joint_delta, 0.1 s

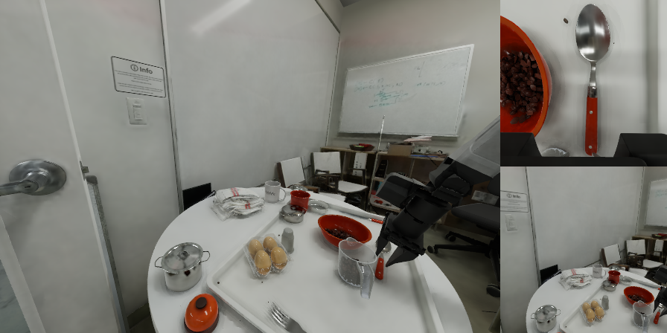R joints 1 117 53 -9 10 92, 375 19 56, 29 -18 -94, -96 1 -30, 26. Camera 411 535 400, 62 -74 -25, -76 -64 2

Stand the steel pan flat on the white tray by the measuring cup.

R505546509512502505501
